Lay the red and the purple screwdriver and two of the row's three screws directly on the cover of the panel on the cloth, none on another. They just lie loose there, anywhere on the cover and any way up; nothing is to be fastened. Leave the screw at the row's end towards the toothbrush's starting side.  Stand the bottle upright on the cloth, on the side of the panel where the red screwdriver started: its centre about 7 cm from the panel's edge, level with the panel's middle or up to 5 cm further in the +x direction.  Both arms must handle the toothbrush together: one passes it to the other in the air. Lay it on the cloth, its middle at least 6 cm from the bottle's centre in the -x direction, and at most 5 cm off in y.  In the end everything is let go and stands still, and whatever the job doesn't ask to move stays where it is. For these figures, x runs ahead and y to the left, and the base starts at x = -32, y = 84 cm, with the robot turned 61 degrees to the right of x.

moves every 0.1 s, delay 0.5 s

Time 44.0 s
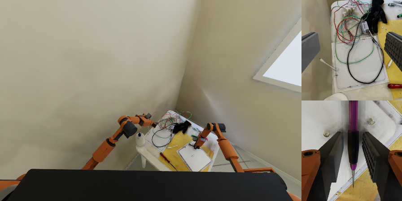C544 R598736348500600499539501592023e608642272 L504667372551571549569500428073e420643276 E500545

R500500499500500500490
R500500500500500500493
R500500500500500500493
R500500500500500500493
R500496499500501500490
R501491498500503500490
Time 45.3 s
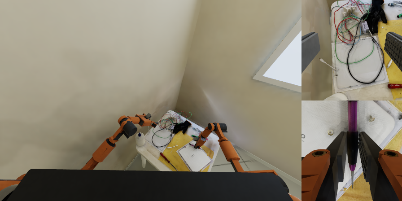C544 R598733346499600500546500589014e608643270 L504667372551571549569500428073e420643276 E500545

R503501495499505500490
R504500494500508500490
R504500494500507500490
R503500494500506500490
R502500496500505500490
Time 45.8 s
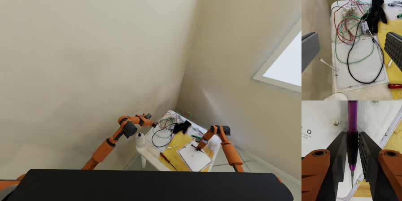C544 R600733342499600500560500580014e609644265 L504667372551571549569500428073e420643276 E500545

R502501495500504500490
R503501495500505500490
R503501496500505500490
R502501497500504500490
R502501496500504500490
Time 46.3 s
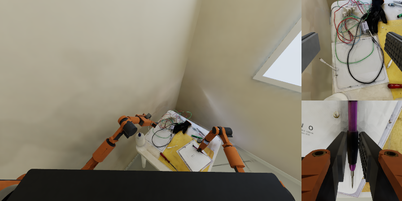C544 R602733339499600500569501572014e609645263 L504667372551571549569500428073e420643276 E500545

R502500496500504500490
R502502497499503500490
R501504498500502500490
R501504499500502500490
R501503498
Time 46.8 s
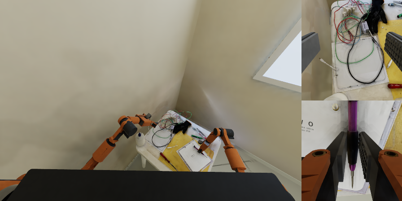C544 R603734337499600500575501566014e609646260 L504667372551571549569500428073e420643276 E500545

R500503500
R500505500
R500504500
hold
hold
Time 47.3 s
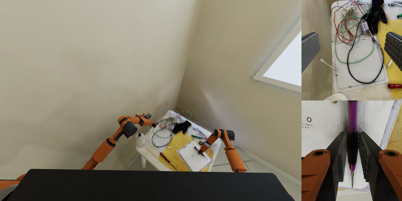C544 R604735335499600499578501562014e609646259 L504667372551571549569500428073e420643276 E500545

hold
hold
R500500500500501500514
R500500500500501500514
R500500500500500500512
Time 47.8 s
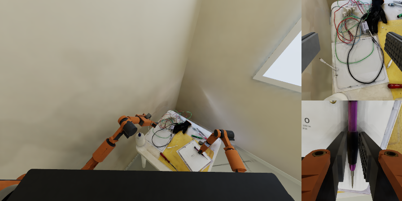C544 R604736336499600500578501562014e609646259 L504667372551571549569500428073e420643276 E500545

hold
hold
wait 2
R498488500500500500509
R495476500500500500509
R489474499501499500528
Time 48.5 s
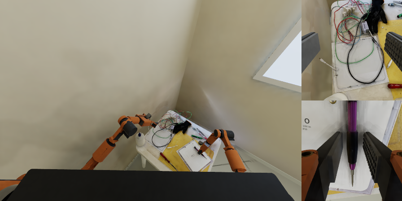C544 R604736336499600500579501562025e608646259 L504667372551571549569500428073e420643276 E500545

R485475498501499501524
R483480497500500501533
R481483498501500500522
R489491499501499500514
R497499499
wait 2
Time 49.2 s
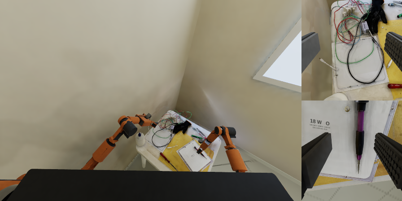C544 R599724335499600500578501562055e608646258 L504667372551571549569500428073e420643276 E500545

hold
R485504499e492502500
R446513495500498501500e470505498
R400518491502496503500e445507493
R370513486504495504500e430505488
R364502484505495505500e429500486
R380492485506495505500e439496487
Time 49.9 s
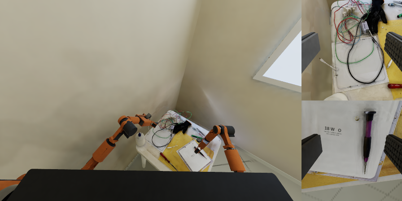C544 R594721335499600502578500562071e603647258 L504667372551571549569500428073e420643276 E500545

R423490489504496504500e461496490
R470495495502498502500e485498496
R495500499
hold
hold
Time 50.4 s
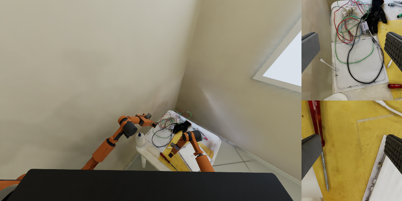C544 R537725330492599508574501567071e577648254 L504667372551571549569500428073e420643276 E500545

hold
R502506499498500498487
R504511498496500496487
R503508499497500497489
R503508498497500498486
R504512497496500497488
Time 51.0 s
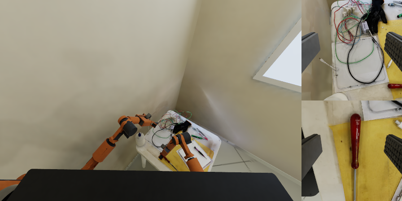C544 R523723327490599510572501569071e568647252 L504667372551571549569500428073e420643276 E500545

R503509498497500497491e504499512
R502509500498500498492e506500511
R503512500498500498493
R502510499499500498495
R501511500
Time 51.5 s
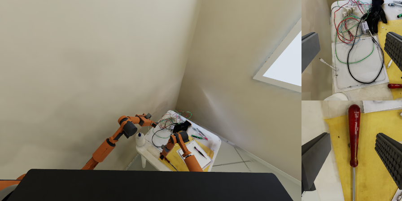C544 R525729326495600504573501569049e567647255 L504667372551571549569500428073e420643276 E500545

R501513500
R501508500
R500506500e504500506
R500508500e505500507
R501505500499500500471
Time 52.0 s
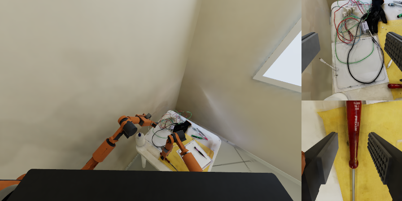C544 R527734325499600500573501569036e568646260 L504667372551571549569500428073e420643276 E500545

R500501500499500500471
R499500501500500500482
R500500500500500500492
R500500500500500500492
R500500500500500500492
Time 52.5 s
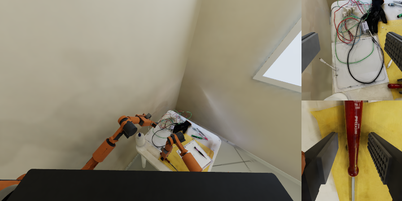C544 R527738325499600500573500569031e569646261 L504667372551571549569500428073e420643276 E500545

R502490500
R504481500500499500490
R510478501500497500490
R515478502500496500490
R519481502500496500490
R520482502500496500490
R512490501
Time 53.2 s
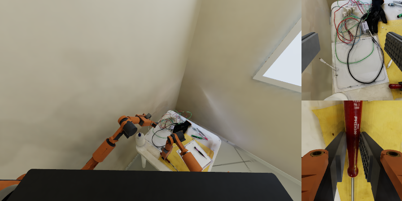C544 R527737325499600499572501569016e569646261 L504667372551571549569500428073e420643276 E500545

R503499500
hold
hold
hold
R509502501500498500490e506501500
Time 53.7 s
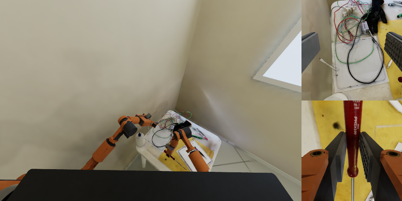C544 R536725327499600500567500574016e576647261 L504667372551571549569500428073e420643276 E500545

R530508504500494500490e522503501
R555512507499489499490e540503501
R572512509499485499490e551501500
R574509509500485500490e553499497
R565505507501488500490e547497496
R542502504501493500490e530497497
R516500502e511499499
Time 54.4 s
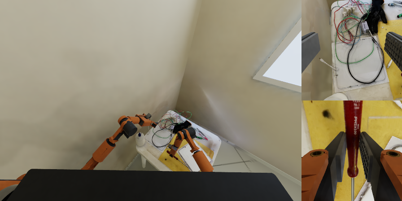C544 R545727327499600499561501579016e583648261 L504667372551571549569500428073e420643276 E500545

R503500501
hold
hold
hold
R500506500
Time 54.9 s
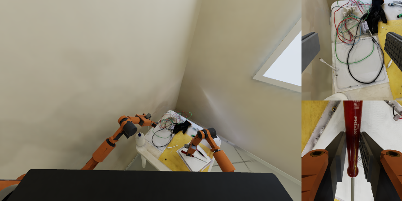C544 R575730331500600499543501590016e604647260 L504667372551571549569500428073e420643276 E500545

R500512500
R500511499
R500509500
R500508500
R500504500500500500515
R500501500500500500515
R500501500500500500513
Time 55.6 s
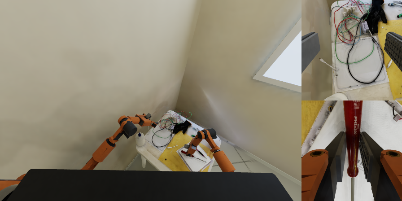C544 R575732331499600500543500590016e604647260 L504667372551571549569500428073e420643276 E500545

hold
hold
hold
hold
R502487502500501500519
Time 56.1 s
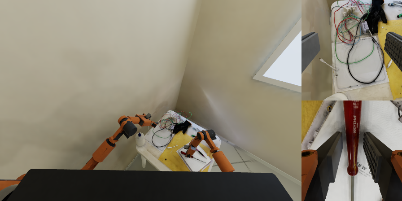C544 R575735331499600500543501590027e604647259 L504667372551571549569500428073e420643276 E500545

R504473504501501501519
R508474507501501501539
R511479509501502501529
R506488506501502501519
R501497501500501501505
hold
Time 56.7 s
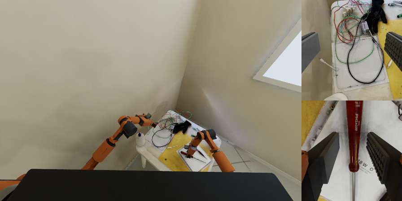C544 R575734330499600499542501591034e604647259 L504667372551571549569500428073e420643276 E500545

hold
hold
hold
R504502504e502500501
R513505513501502502500e506498506
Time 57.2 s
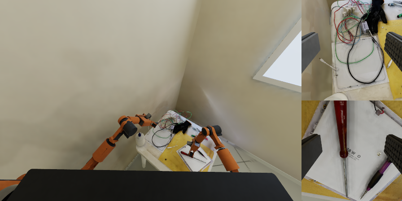C544 R578724334497600501545500589071e607646261 L504667372551571549569500428073e420643276 E500545

R523507524501504505500e511495510
R534508535502506507500e515492516
R542506544504509509500e519489519
R548503548506511510500e521487520
R552499549508512511500e522485520
R553495548509513510500e522484519
R551493544509514509500e520484518
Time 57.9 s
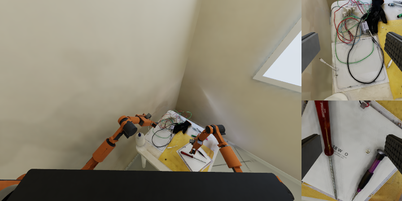C544 R585727341492600502548502588071e611644264 L504667372551571549569500428073e420643276 E500545

R545491537508512508500e517486515
R535492527506509505500e512489511
R521495516504506503500e507494506
R507498506502503501500e503498501
hold
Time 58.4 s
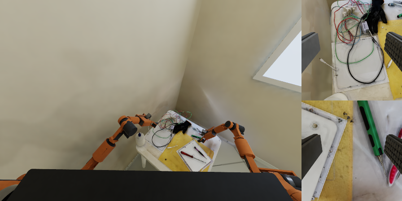C544 R612727366476595519565502576071e621637274 L504667372551571549569500428073e420643276 E500545

hold
hold
hold
R498504502495502496482
R497507504490504493482
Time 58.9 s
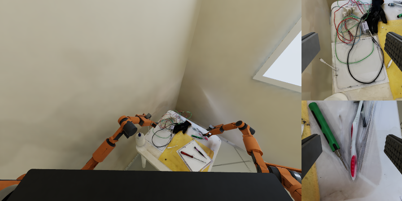C544 R624725376472591530574500568071e626633278 L504667372551571549569500428073e420643276 E500545

R496504504494503495487
R496502505495503495482
R496505503492503493483
R496504505493503494488
R497504504495502496487
